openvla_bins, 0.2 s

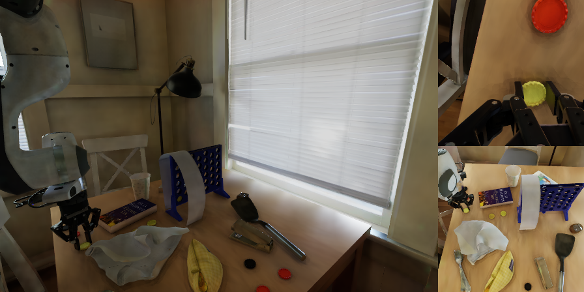R -427 303 687, 10 98 17, 54 -20 82, 31. Camera 461, -1 -97 -23

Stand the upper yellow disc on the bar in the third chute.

128 119 125 128 129 127 0
